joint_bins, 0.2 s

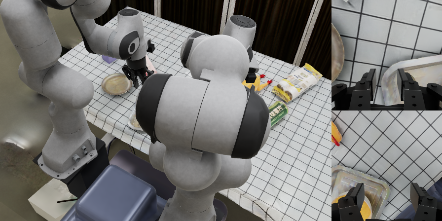R joints 19 -35 -4 -165 5 130 15, 311 -150 212, -1 10 -99, -74 -67 -6, 54. L joints 2 -6 -11 -167 -19 159 -48, 333 200 72, -2 -9 -100, 20 -98 9, 26. Camera -443 -448 1085, 54 36 -76, 56 -83 0

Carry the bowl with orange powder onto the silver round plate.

156 149 120 120 140 160 83 79 110 117 125 126 104 116 148 78
